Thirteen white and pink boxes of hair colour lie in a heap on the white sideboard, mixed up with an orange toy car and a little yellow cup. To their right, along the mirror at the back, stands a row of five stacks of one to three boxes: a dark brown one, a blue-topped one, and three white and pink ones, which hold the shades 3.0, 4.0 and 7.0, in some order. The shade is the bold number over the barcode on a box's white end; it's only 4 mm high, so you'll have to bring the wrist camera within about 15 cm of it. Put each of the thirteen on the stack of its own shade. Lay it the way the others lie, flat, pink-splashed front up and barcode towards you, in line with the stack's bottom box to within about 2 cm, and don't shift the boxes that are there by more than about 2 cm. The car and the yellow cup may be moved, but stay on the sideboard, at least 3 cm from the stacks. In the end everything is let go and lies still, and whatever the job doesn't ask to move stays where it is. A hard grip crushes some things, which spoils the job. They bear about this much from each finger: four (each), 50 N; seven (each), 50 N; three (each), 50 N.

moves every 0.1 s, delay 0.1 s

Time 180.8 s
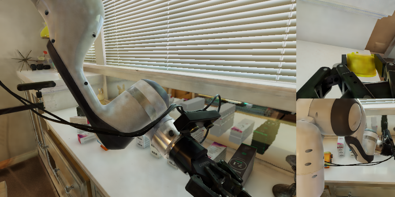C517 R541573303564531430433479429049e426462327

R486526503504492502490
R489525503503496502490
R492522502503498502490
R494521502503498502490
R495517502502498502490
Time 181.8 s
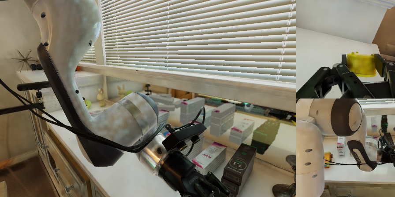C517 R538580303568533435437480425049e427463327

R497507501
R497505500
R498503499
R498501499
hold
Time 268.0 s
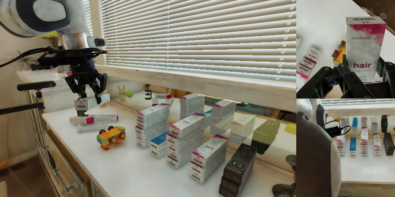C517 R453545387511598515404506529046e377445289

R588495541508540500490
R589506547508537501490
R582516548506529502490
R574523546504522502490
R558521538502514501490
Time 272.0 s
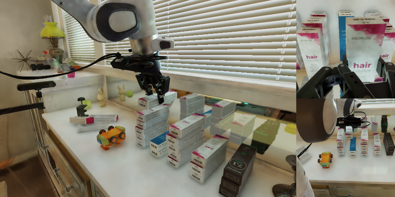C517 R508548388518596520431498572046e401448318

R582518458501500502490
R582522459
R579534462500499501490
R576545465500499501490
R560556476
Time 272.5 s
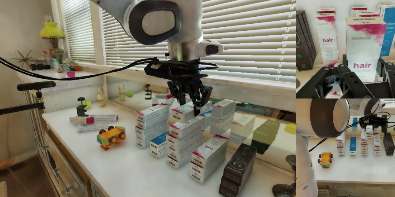C517 R533554370516596522433495574046e414454322

R546563486
R530557497
R522548504
R517534506
R515523505
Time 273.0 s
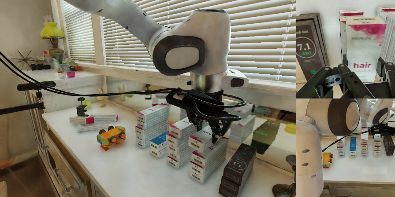C517 R541573365513597520433494574046e426462327

R514513502501499497490
R514508501501499497490
R513506500501499497490
R513506500
R512507500
R512507500
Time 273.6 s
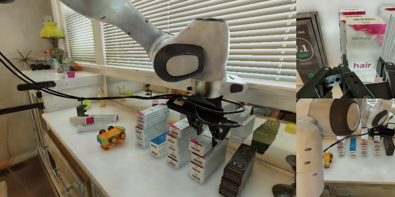C517 R542574366514597520432495573046e428464328

R511507500501500498515
R508506500501500499515
R505504501501500500515
R502501501500500500510
hold
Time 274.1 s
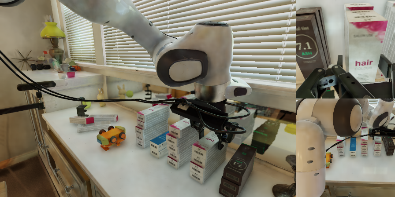C517 R545576366516596521432495573061e429465328

R498500501
R497500500
R497500500
R497500499
R497500499
R497500499
R497500499
R497500499
R497500499
R498500499
R498500498
R498500498
R499499498
R499499498
hold
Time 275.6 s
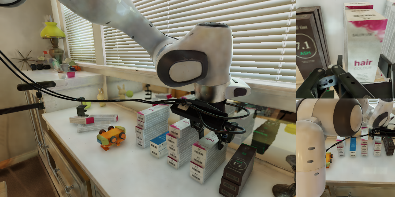C517 R545576366516596521432495573061e429465328

hold
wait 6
R499495500
R499491501
R499479501
R498469501
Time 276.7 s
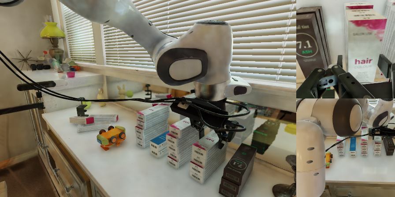C517 R545574366516597521432496573061e428464328

R492453507500498500500
R486440513499495500500
R470441528497489499500
R456448540496484498500
R444465549494479497500
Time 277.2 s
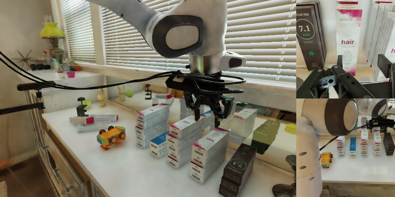C517 R540557370516597520427498569061e421458325

R436480553493475497500
R433492553491471496500
R434499552490468495500
R437503550490464495500
R440504549490462494500
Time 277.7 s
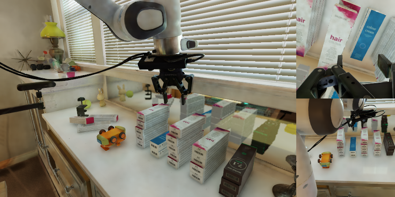C517 R514550393514598512407509537061e408452325

R443506548489461494512
R445507548489460493512
R446509548489459493510
R447511548489458493500
R449513548489458493500
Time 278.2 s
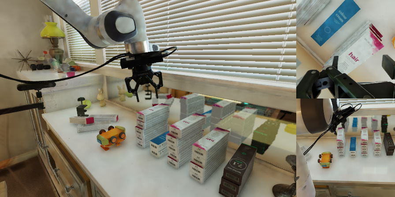C517 R491553412518598504403518486073e402450327

R450514549489458494500
R451516550489458494500
R452518552489458494500
R452523554488459494500
R452526555488459495500
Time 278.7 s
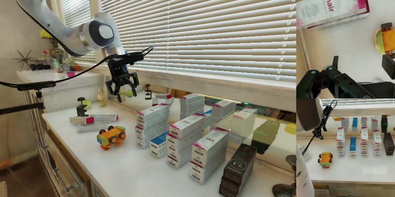C517 R472557427524597500422520441073e398451332

R451528558488460495500
R452528561489461495500
R452530564489463496500
R451531566489465496500
R450532567490469497500
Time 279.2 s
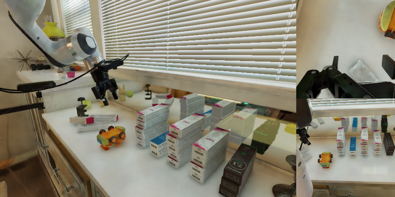C517 R448567446533594500465512407073e395456343

R450533567490472497500
R455531562492477498500
R461529557493482499500
R474523545495488500500
R484518536497492500500
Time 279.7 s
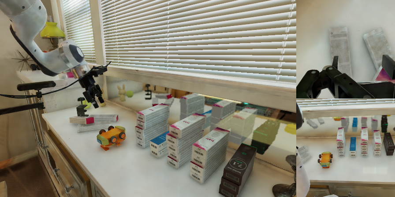C517 R430575463537593501491504401073e393463354

R494512526498495501500
R499508518499497501500
R501506514499498501500
R501505511
R501505511
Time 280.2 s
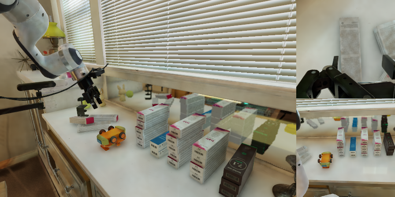C517 R427577468538592501495503400073e393467359

R500506510
R500506509
R499505507
R499503504
R500501502
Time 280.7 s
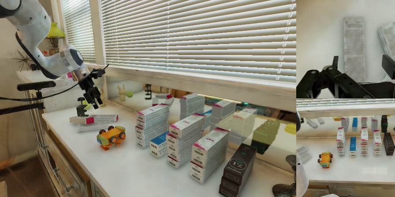C517 R427579470538592501496502400073e393469361

hold
R500499498
R499499498
R498499498
R498499498
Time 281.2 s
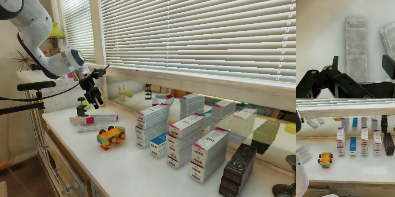C517 R428579471537593501496502400073e394469361

R498499498
R499499498
R499499498
R500499498
R500499498
R500499498
R500499498
R500499498
R500499498
R500499498
R503505498
R506512498
R513528499499500500500
R520543501
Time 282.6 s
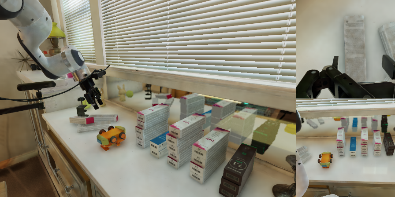C517 R428581469537593500496501400073e394470362

R521549505
R520550508
R516540510
R513529512502498499500
R510516514502498498500
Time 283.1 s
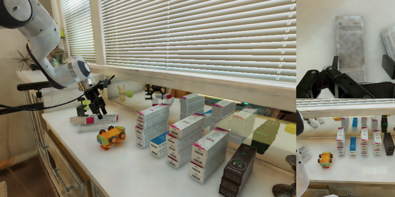C517 R433593467535594498495499400073e396474365

R509514512502498498500
R508514512502498498500
R508514512502498498500
R508514512502498498460
R508514512502498498460
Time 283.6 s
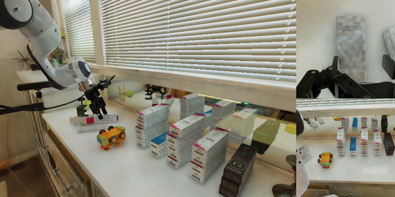C517 R433594468535593498495500400070e397475366

R507513511502499498460
R505507508501500499460
R502500506501500499460
R500498503501501499460
R499498501501501500460
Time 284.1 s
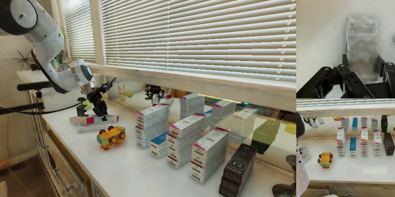C517 R435598470537593500497501400046e398478367

R499498501501501500460
R499498501
R499498501
R499498500
R499498500
R499498500
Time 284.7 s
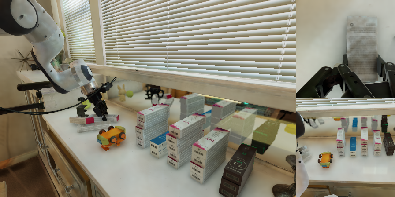C517 R435598471537593500496502400046e398478368

R499498499
R499498499
R499498499
R498494499
R498490499
R496478498
R494466497
R498448485501502503490
R502435471502504506490
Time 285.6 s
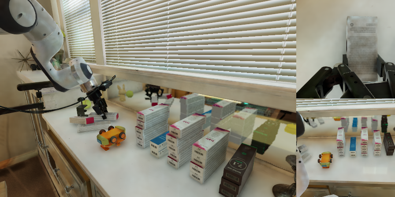C517 R435592473537593503496505400046e398474364

R509429453504507512490
R515427438506509516490
R518430429509511520490
R517433426512512523490
R515438426515513525490
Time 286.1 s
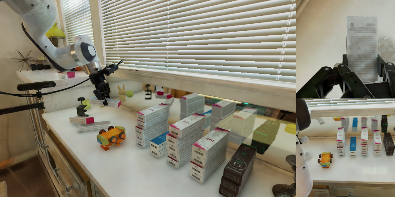C517 R443566460520597509480513403046e399460347

R513441428517514525490
R513446428518515526490
R513450429519515526490
R515458428520516526490
R516465426520516527490
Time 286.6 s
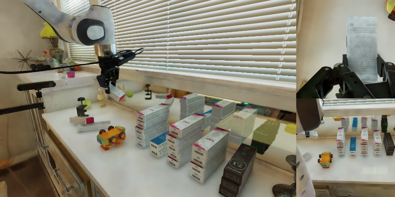C517 R453548440495596528456523413046e396448326

R517477424520516528490
R518487424521516528490
R518501427521516528490
R517512431522516528490
R516523437522515527490
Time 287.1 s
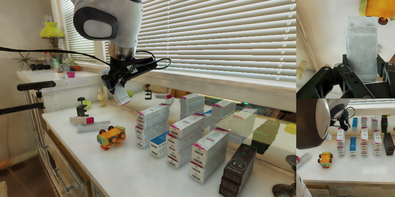C517 R466544409472578556426520436046e394445312

R517531443522515526490
R519538448521514524490
R522543451521514522490
R525546453519512519490
R527546454518511517490
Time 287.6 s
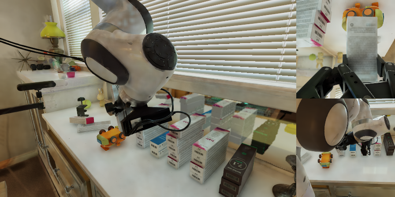C517 R473558386466556576411508455046e404448311

R525543463515509513490
R525538473513506509490
R520528488510503505490
R515518499508501502490
R510506506507500500490
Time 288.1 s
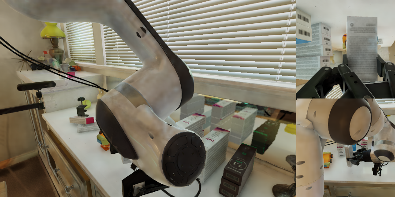C517 R479576371467542585406497465046e422456314

R508496508506500499490
R506490508506500498490
R505488508506501498490
R504488508506501498490
R503488507506501498490
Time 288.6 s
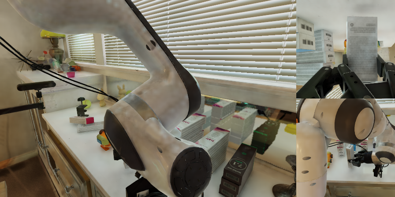C517 R481579371467540585406497465046e426459315

R503490505505500498490
R502493503503500499490
R501496501
hold
hold
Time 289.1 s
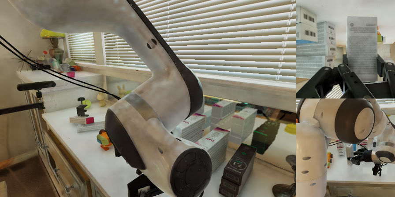C517 R482577373467537587406500465046e427459315

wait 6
R499504501501500499490
R498509502502500498490
R498515502502500498490
R498521502502500498490
R498521502
R499520502
